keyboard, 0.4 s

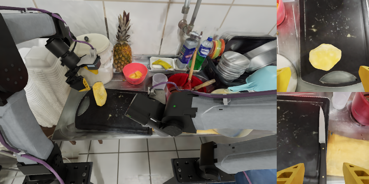R 73 436 266, -2 77 64, 100 0 3, 49. L -182 383 397, 53 85 -7, -10 -1 -99, 93. Camera 532, 3 75 66, 100 -4 0

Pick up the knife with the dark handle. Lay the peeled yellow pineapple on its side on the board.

R> a1 f11 x2 L> d5 f8 s1 l1
